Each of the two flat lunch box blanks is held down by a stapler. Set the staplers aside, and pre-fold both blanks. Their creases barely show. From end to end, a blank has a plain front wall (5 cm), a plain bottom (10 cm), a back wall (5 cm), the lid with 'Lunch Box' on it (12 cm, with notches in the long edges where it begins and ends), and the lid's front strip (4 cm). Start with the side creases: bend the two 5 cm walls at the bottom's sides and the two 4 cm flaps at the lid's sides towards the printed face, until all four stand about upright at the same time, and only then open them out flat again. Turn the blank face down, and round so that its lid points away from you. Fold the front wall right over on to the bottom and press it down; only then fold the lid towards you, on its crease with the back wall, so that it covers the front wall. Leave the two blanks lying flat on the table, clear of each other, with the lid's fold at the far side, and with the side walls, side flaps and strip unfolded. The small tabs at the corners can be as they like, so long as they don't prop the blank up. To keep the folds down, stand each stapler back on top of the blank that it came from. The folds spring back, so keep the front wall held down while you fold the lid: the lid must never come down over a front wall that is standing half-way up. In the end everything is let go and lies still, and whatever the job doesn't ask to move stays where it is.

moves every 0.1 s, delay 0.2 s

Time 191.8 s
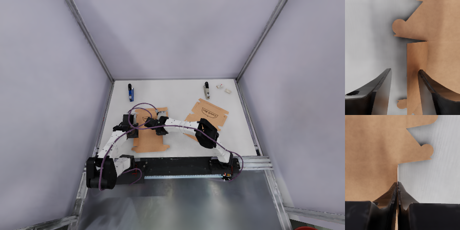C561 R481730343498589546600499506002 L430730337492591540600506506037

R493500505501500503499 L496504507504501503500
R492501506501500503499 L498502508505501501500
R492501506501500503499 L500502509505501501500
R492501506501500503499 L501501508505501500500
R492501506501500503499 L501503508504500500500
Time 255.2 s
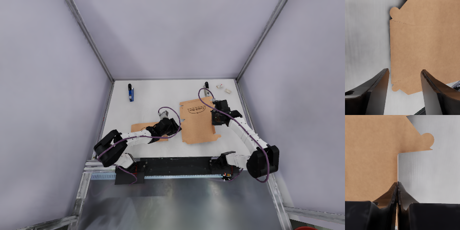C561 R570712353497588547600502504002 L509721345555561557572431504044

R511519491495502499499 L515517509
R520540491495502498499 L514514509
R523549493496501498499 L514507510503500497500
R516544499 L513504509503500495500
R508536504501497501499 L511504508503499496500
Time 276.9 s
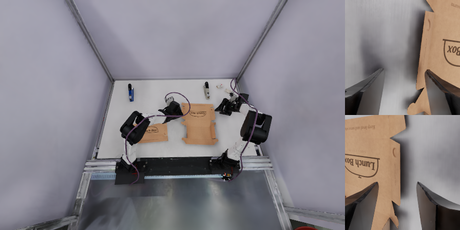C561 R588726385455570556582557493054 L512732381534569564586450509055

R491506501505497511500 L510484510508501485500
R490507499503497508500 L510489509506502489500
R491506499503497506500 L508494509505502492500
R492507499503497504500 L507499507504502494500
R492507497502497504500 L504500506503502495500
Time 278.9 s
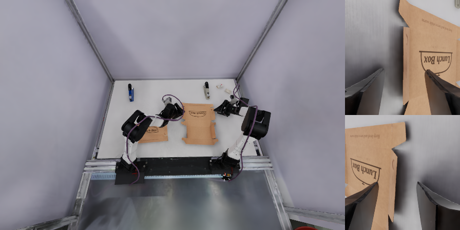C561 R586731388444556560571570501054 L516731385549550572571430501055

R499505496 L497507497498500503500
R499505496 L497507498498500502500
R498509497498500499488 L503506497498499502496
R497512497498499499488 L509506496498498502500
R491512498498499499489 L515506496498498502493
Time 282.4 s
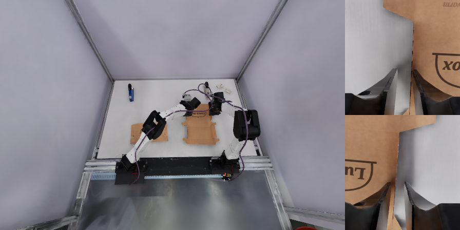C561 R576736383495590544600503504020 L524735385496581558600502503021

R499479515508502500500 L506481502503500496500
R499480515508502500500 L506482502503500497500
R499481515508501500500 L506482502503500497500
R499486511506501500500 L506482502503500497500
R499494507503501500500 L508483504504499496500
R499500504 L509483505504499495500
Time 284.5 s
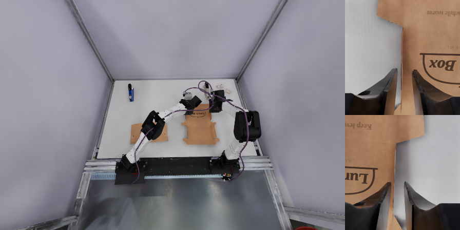C561 R576730387497587550600502503020 L526730386500580560600498503021

L498503500
L499502500
hold
R499492495500502500519 L499502500500500501479
R499484490500504500519 L499502500499500501479
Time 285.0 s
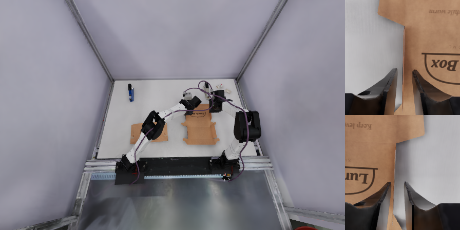C561 R576730387497587550600502503020 L525730385499580560600499503021

R498476478499504500530 L500501500499500501488
R498468466499503500517 L500502499
R500471469499502500512
R501484458497502500511
R502501448493502499511
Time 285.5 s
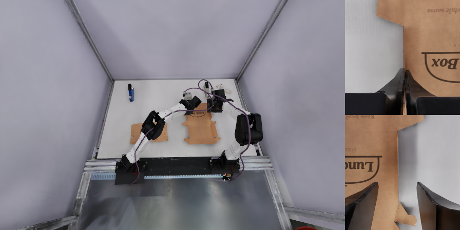C561 R575726385498587550600502501055 L525730385499580560600499504002

R502510441490501499508
R502509439491501498500 L500503500
R502507444493501498500 L500504500
R502510445494501497500 L500504500
R503511458494501498500 L500503500
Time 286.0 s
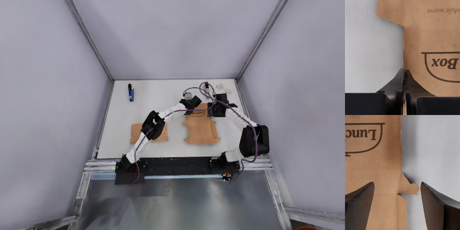C561 R574720371498587550600502501066 L525730385498580560600499504002

R503512463494502497492
R504513467494502497492
R503514465494501497494
R503512467495501497500
R504510473495502498500
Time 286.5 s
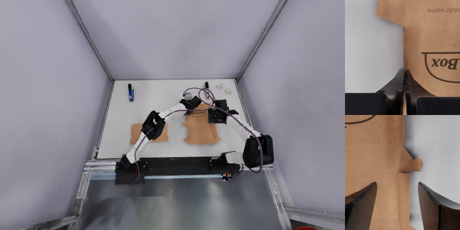C561 R573721361499588548600501501058 L525730385498580560600500504002

R503511477495502498484
R503513478495502498484
R503514478495501498488
R504511480496501498478
R505508484497501498479
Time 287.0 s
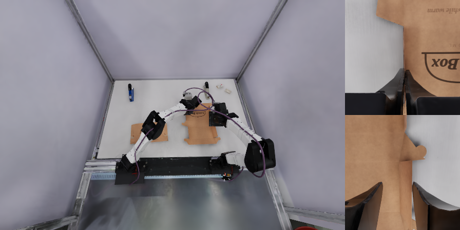C561 R572723355500588547600500501042 L525730385498580560600500504002

R505507486497501499485
R504509486496501499500
R504509486496501499500
R504509486496501498500
R504507488496501499500
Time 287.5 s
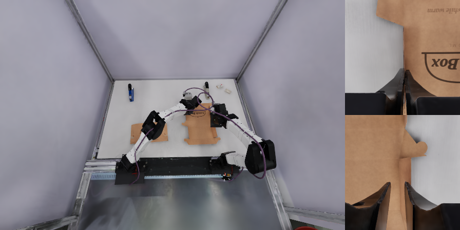C561 R572723354500588547600500500021 L525730385498580560600500504002

R503504492498501499479
R502501496499500499479
R501501498499500499487
hold
hold
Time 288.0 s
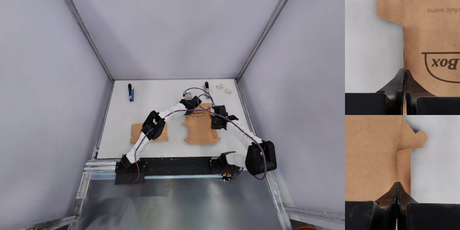C561 R573725351501590544600499500000 L525730385498580560600500504002

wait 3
R500502503500499500500
R501505504500497500500
R502506505501496500500
R502505506501497501500
R500503506502497501500
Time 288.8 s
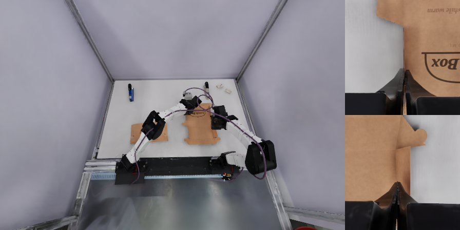C561 R574726350502591542600498500000 L525730385498580560600500504002

R499503505502498502500
R499502504502498502500
R499502504502498502500
R499502503501498502500
R498501503
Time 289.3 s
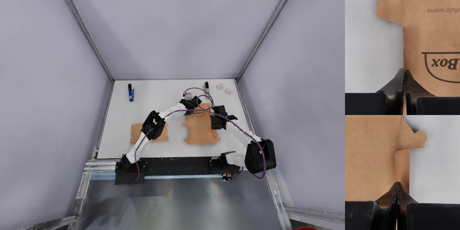C561 R574727351502590543600497502000 L525730385498580560600500504002

R498500502
R498501501
hold
hold
hold
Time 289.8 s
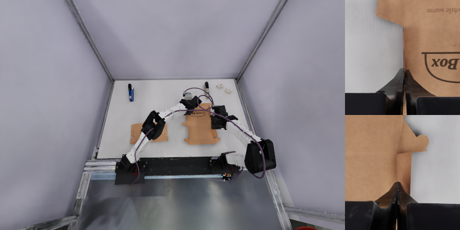C561 R573727351500590544600499503000 L525730385498580560600500504002

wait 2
R501488500500500500514
R501477500500500500507
R504471500500500500525
R506466502501500500516
R509475501502500500537
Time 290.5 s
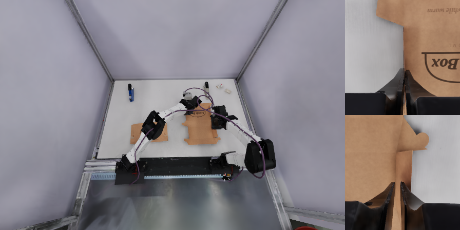C561 R574726351500591542600499503010 L525730385498580560600500504002

R511488498500499500523
R507501497500499500518
R503508498
R499513497
R498511499
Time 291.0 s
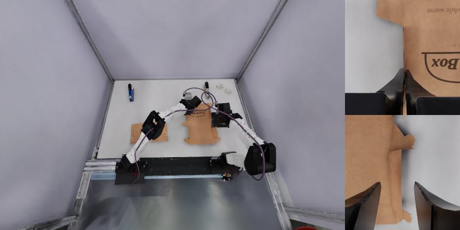C561 R577721352500590544600499502048 L525730385498580560600500504002

R497508503501499500493
R496506505502499500493
R496507504502499500494
R496508502
R495508502
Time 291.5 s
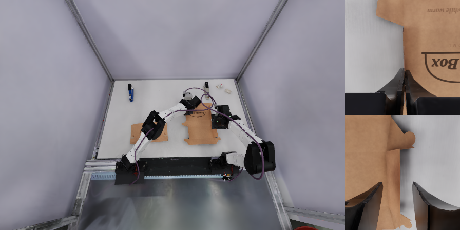C561 R578726351500590543600499502043 L525730385498580560600500504002

R495506503
R496504503
R497501503
R497499503
R497499502
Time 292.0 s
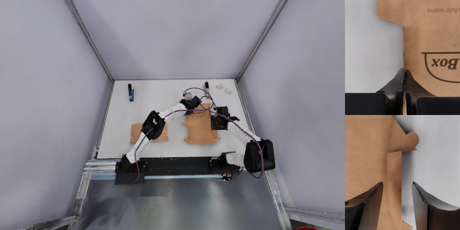C561 R577729351500590543600499502042 L525730385498580560600500504002

R497499501
R498499501
hold
hold
hold
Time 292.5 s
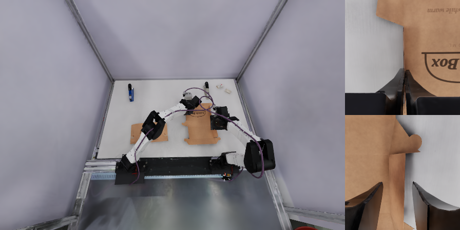C561 R576729351499590544600499504042 L525730385498580560600500504002

R498499500500501499479
R495499500500501499479
R494500500500501499485
R494499501500501499478
R495499501500501498479
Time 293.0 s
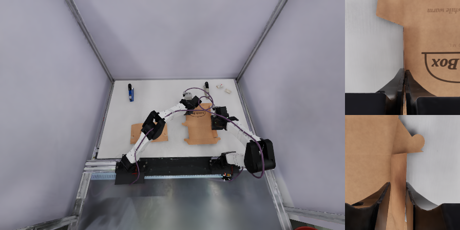C561 R575729351500590544600498504022 L525730385498580560600500504002

R497498502500501498487
R499498501
R500498501
R500498501
R500498501
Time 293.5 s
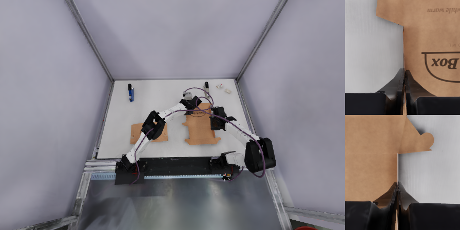C561 R573729351502590544600496504002 L526730386499580560600499504002

R500498501
R500498501
R500498501
R500498501
R500498501
R500498501
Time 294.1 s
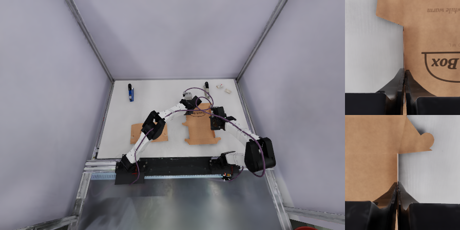C561 R573729351502590543600496504002 L526730386499580560600499504002

R500498501
R500498501
R500498501
R500498501
R500498502
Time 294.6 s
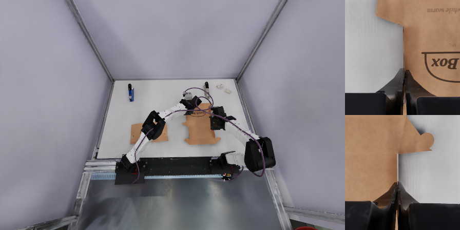C561 R573729351502590543600496504002 L526730386499580560600499504002

R500498502
R501499502
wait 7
R500499501501500500521
R499499501501500500521
R499499501501500500518
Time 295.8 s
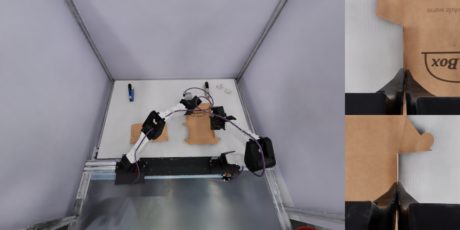C561 R573729351502590543600496503001 L526730386499580560600499503002

hold
hold
hold
hold
R502492504500499501522
R503484509501499501522
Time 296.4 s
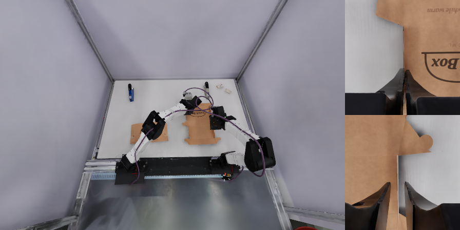C561 R573729352502590544600497503021 L526730386499580560600499503002

R503480523501499501528
R502482531500498502513
R501492526498497501509
R500503526496496502500
R499508528497495503500
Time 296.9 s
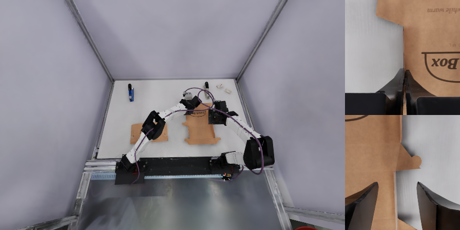C561 R574722360502587549600497500055 L526730386499580560600499503002

R498507535498495504500
R498509538500496504490
R496509536502495504490
R495510531502495504493
R495510526502495504500
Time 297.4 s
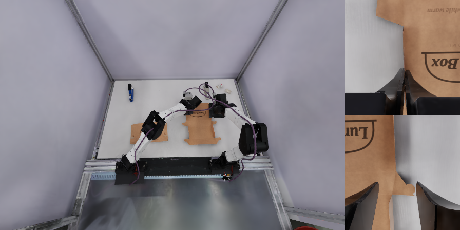C561 R576723374502588547600498499049 L526730386499580560600499503002

R495508521502496503500
R495508517501496503482
R495509513501496502482
R495510511501496502487
R495511509500496502500
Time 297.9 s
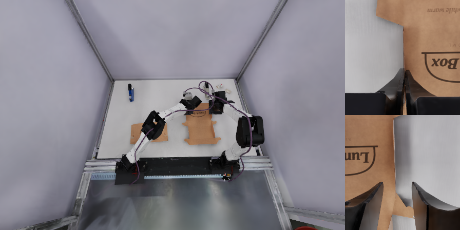C561 R576726382500587549600500500035 L526730386499580560600499503002

R496511509500497502500
R496511509500497502500
R496509508500497502500
R496506506500497502500
R495504505500497502500
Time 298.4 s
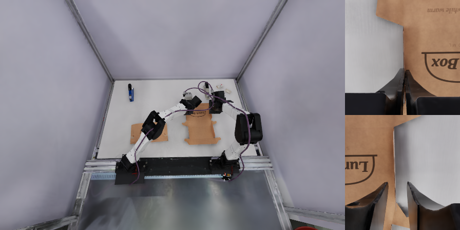C561 R576729384500587550600500500028 L526730386499580560600499504002

R496503503500497502500
R496504502500497502500
R496504502500497502500
R496504501499497502500
R496504500499497502500
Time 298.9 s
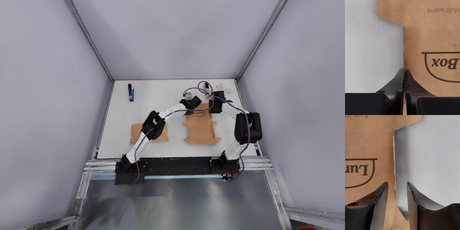C561 R576729385500586550600500500028 L526730386499580560600499504002

R497504500499497501500
hold
hold
hold
hold
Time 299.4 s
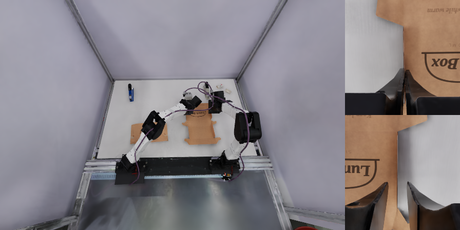C561 R575731386497587550600501503028 L526730386499580560600499504002

hold
R503497500500501498493
R505494500500501497493
R516495500500501494510
R526498499500500492514
R531500497499501490511
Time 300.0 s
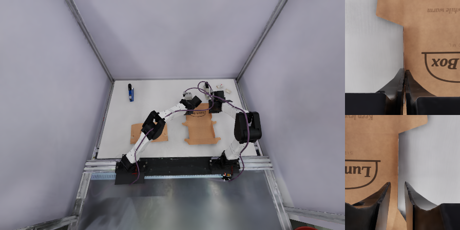C561 R575730386497586551600501504023 L526730386499580560600499504002

R529505496499501489500
R523508496499501488500
R518511495499501488500
R514514494498501491500
R511517492498501493500
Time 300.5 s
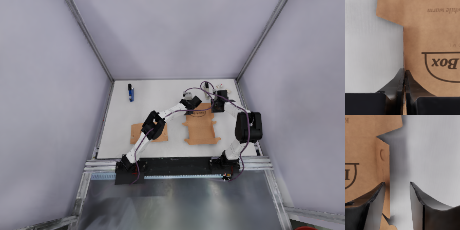C561 R582729388502586551600495504035 L526730386499580560600499504002

R509519490497502495500
R506517489497501496500
R505517490497502496500
R505517490497502497500
R504517489497502497500
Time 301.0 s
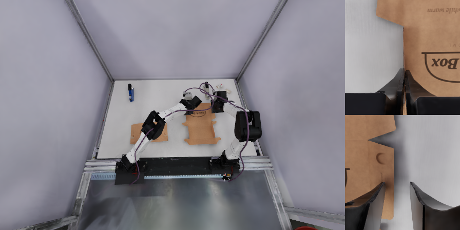C561 R584732389506585553599490505035 L525730386499580560600499504002

R505515488497502497500
R505512488497502497500
R505510489497502497500
R505510489497502497500
R505510489496502497500
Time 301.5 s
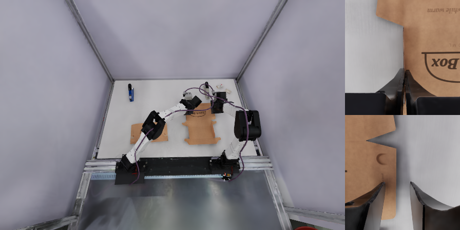C561 R585734389507585553599489504035 L525730386499580560600499504002

R505509489496502497500
R503506492497501498500
R503506492497501498500
R502506492497501499500
R503506492497501499500
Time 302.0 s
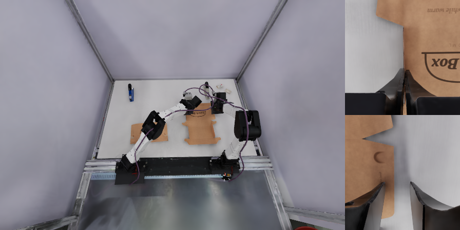C561 R585735388508585553599488504035 L525730386499580560600499504002

R502506492497501499500 L498498498501500492499
R502506492497501499500 L495497496501500484499
R502506492497501499500 L494497496502500476499
R503506492496501498500 L496497496502501473499
R503506491496501498500 L498498500503502472499
R503506490496501499500 L498498501504502472500
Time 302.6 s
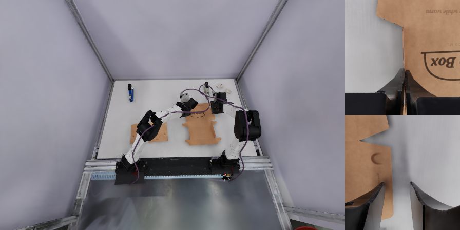C561 R585735389508584553599488504036 L524730384506578563599488505002

R502506490496501499500 L499498502505502472500
R502506490496501499500 L499498502506501472500
R502506491496501499500 L499498502507500472500
R502506490496501499500 L499498502507500472500
R502506490496501499500 L497500502505501480514
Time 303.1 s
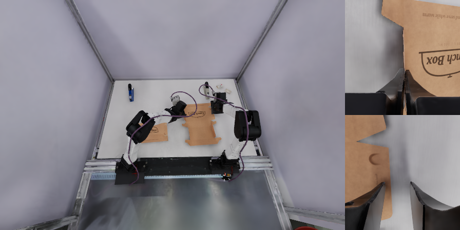C561 R585735389509584554599488503036 L521731383530568567589455506001

R502506490496501499500 L496500502503502487514
R502506490496501499500 L496500502502502493511
R502506490496500499500 L501493505504503493500
R502506490495500499500 L499496504503502495500
R502506490495500499500 L497498504502502496500
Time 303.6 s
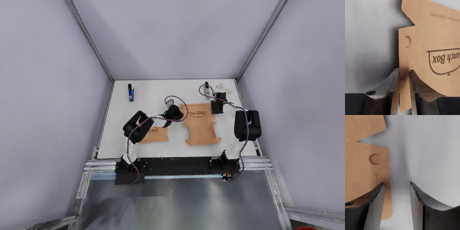C561 R586735389509584554599487503036 L518734382542558570577437506014

R501506490495501499500 L495500504502502497500
R501506490495501499500 L495501504
R502506490495501499500 L496501504
R502506490495500499500 L497501504
R502506490495500499500 L497501504
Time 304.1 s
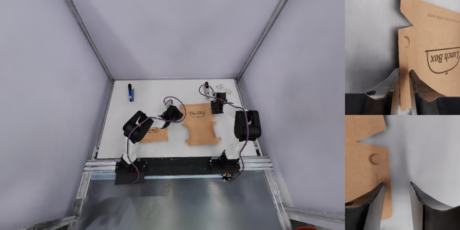C561 R586735389509584554599487503036 L517734382545555571575433504013

R502506490495500499500 L497501504
R501506490495501499500 L497501504
R501506490495501499500 L498501503
R502506490495501499500 L499501502
R502506490495500499500
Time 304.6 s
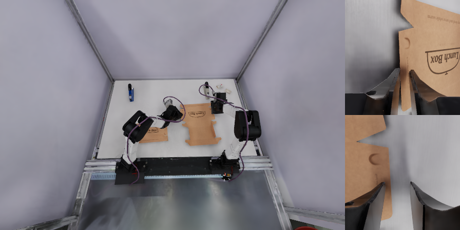C561 R586735389509584554599487503036 L516734383545554571574433504013

R502506490495500499500
R501506490495500499500 L497492498500500503500
R501506490495501499500 L492483496500498504500
R501498490495501499500 L490472496498499511509
R501490490495501499500 L490462496497500517509
R500474492495498506500 L497454498496501521519
R498459495495496513500 L506448499497503522513
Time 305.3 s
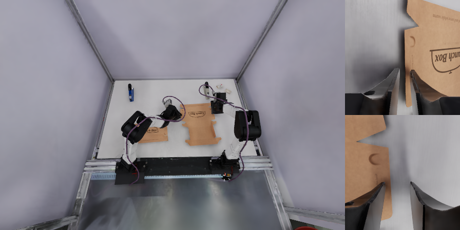C561 R586735389509584554599487503036 L513734382541560569579438506018

R484453493497495516516 L516446497498503521522
R470448493501496516516 L524450490498504520513
R460456481502495512519 L526464483497504520518
R456465471501496510509 L524480479495503521510
R464474472501497508506 L516491480495501518507
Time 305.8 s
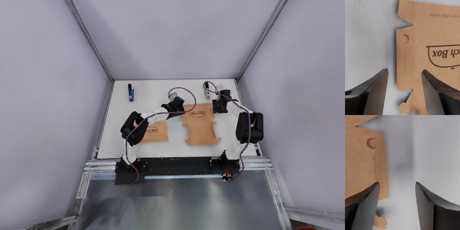C561 R587729385505588547600493503051 L514723382525573563592462508046

R475486464499499507500 L515492477495500516507
R484492460499500506500 L516487475497499513506
R488495459499500505500 L521482477498498510505
R490495459500500504500 L523484471499498508500
R492495462501499504500 L521488466498498506500
